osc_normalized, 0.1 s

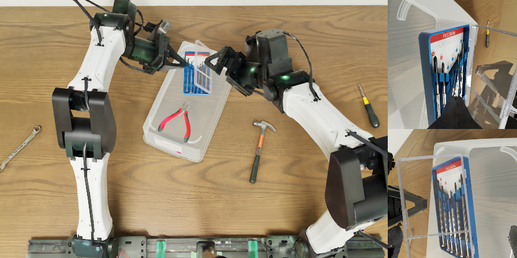R 440 -36 156, 45 64 -62, -11 -64 -76, 91. L 469 61 140, -2 -86 -50, -3 -50 86, 0. Camera 26 35 898, 32 -1 -95, -1 -100 0

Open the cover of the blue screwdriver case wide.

[-0.017, -0.087, 0.030, -0.003, -0.004, -0.006, -0.96, 0.001, -0.042, 0.024, -0.001, -0.005, 0.000, 1.00]
